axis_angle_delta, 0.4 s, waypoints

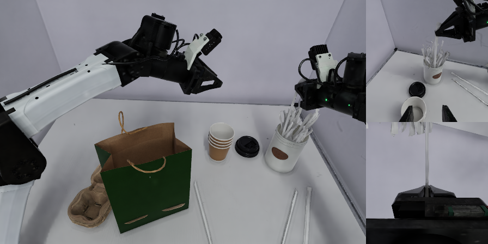R 397 -310 338, 90 21 -38, -25 96 -8, 4. L 367 -68 372, 26 -90 -36, -96 -28 0, 31. Camera -149 14 676, 75 -1 -66, 2 -100 3

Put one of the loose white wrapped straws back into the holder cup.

right position: 0.0 0.0 -0.9; rotation: 0.90 -0.44 0.02 1.2; gripper: 0.2
left rotation: 0.70 0.71 -0.06 0.1; gripper: 3.2
